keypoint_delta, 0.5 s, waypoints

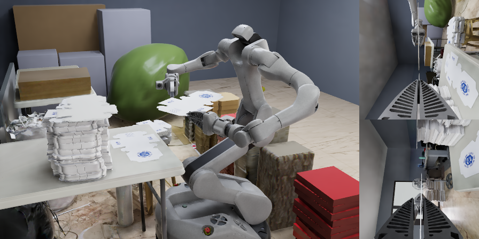R -40 552 1919, 3 1 -100, -2 100 1, 22. L 47 569 1623, -68 -3 74, 0 100 4, 1. Camera 814, 0 34 94, 100 0 0

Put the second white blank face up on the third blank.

R472479461385496523387505524 L481596567450516430448525433
